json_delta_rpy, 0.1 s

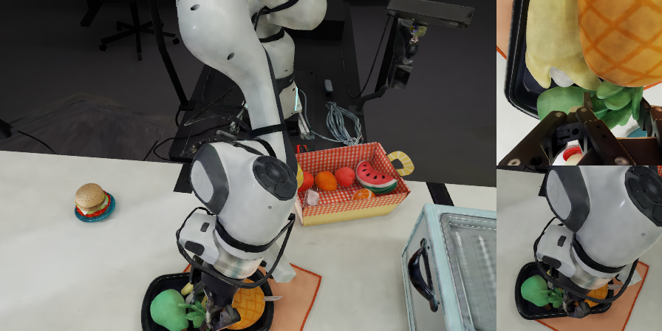R 689 -80 72, 15 -34 -93, 82 57 -8, 44. Camera 1005 44 762, -72 -8 -69, -12 99 0

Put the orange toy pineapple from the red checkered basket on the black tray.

{"arm": {"position": {"x": 0.3, "y": 0.0, "z": -2.4}, "grip": 0.04}}
